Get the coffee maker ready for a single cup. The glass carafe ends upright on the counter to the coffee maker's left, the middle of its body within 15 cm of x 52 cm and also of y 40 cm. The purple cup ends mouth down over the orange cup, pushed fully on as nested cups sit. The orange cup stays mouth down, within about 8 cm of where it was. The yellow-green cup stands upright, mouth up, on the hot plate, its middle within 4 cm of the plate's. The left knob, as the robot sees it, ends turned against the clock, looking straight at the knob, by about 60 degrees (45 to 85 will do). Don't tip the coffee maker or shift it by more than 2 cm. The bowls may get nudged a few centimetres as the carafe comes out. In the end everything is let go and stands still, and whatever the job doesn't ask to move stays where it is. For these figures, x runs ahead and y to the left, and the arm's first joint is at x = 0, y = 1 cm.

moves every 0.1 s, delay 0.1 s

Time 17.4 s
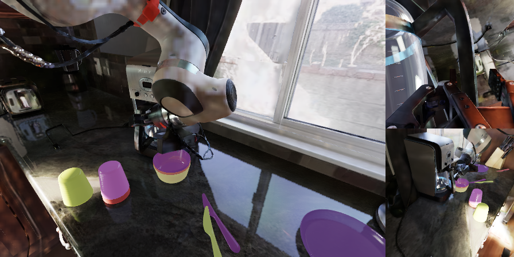C528 R456567384425544549436469430044e425473293

R495502511503504501500
R498500510503504500500
R500500509503504500500
R501498508503503500500
R501498508503503500500
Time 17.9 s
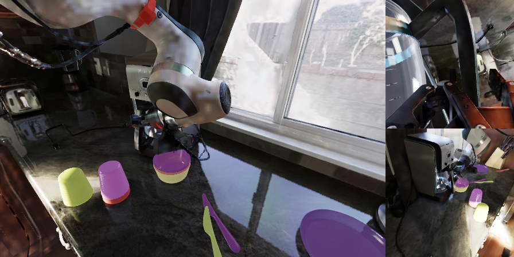C528 R455568385425544549436468430044e425473293

R502498508503503500460
R502499507503503500460
R501499506502502500460
R501500503502501500468
R500499501502501500478
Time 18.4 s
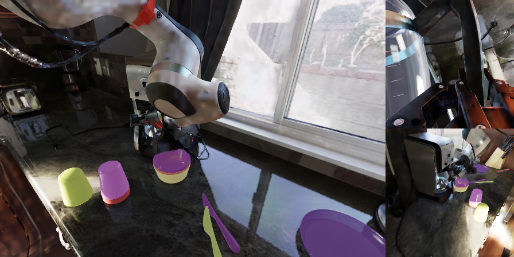C528 R455568387426543552434470431021e425472293

R501499500501500500479
R502499499501500500479
R502500499500500500479
hold
hold
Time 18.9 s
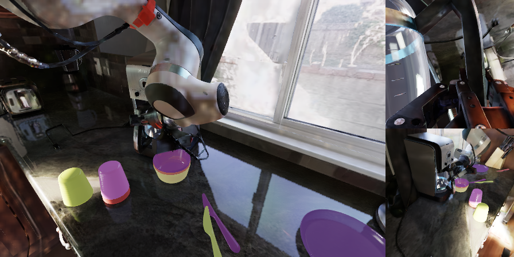C528 R455567387426543552434470431021e424472292

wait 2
R502495498498500501490
R503491497497500502490
R500491490497499502490
R497491483497498502490
R493491472497498501490
R488492463498497501490
R482493455499497501490
R478494451499496500490
R470495452500497500490
R463494455
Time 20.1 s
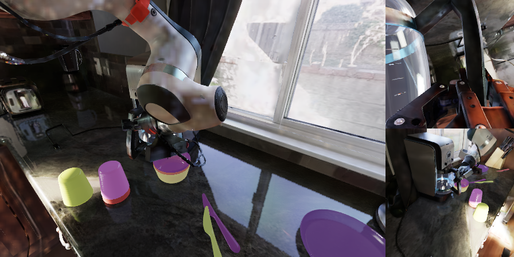C528 R450567375425542551436470430021e422467286

R468494466
R463494470
R458493473
R461493478500497499490
R455492482500497499490
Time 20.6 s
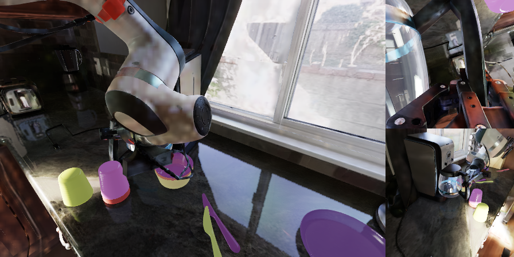C528 R438568365425542551435469430020e416461276

R450492486500497499490
R451492490500497499490
R449491500
R448491510
R448491519
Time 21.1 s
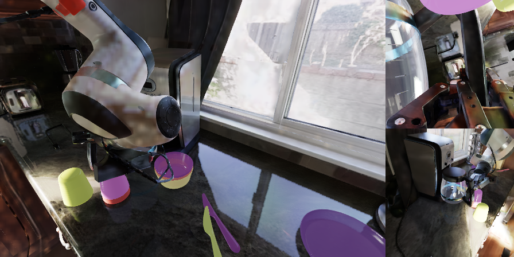C528 R423568364425544550436471429020e411457270

R460490518
R461490521
R462489525
R459488530
R467487526
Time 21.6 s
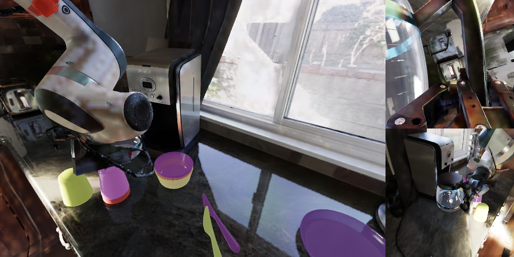C528 R409569370424544549437470429020e407456270

R467485527
R468484529
R464484532
R470484527
R468485528
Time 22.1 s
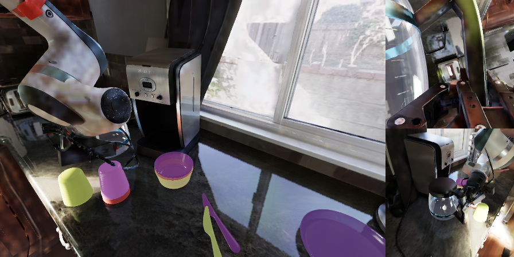C528 R396569378425544548437470429020e404456272

R467485531
R463485535
R470485531
R468487534
R467489537
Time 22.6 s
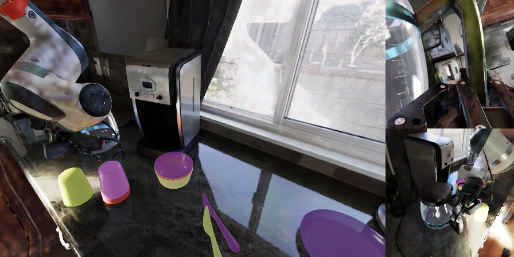C528 R386569383425544549436470429020e402456273

R466491540
R472491535
R476497532
R482502529
R485504527
